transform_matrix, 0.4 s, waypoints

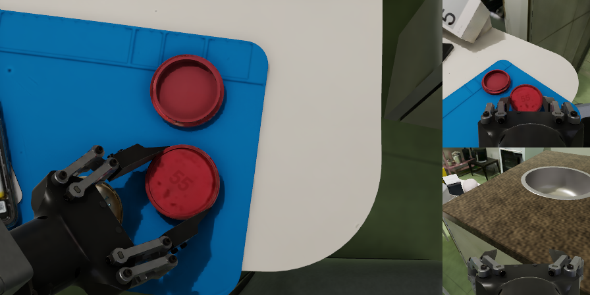R 296 -441 236, 74 32 -59, 40 -92 0, 90. L 232 225 16, 42 -60 -68, -81 -58 1, 54. Camera 167 188 715, 13 1 -99, 2 -100 -1
right matrix: 0.543 0.395 0.741 0.296 0.235 -0.919 0.318 -0.441 0.806 0.002 -0.592 0.236; gripper: 0.090
left matrix: 0.401 -0.814 0.420 0.232 -0.552 -0.580 -0.599 0.225 0.731 0.008 -0.682 0.016; gripper: 0.054

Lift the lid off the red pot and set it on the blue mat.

left matrix: 0.394 -0.815 0.425 0.232 -0.555 -0.580 -0.597 0.224 0.733 -0.001 -0.681 0.018; gripper: 0.070
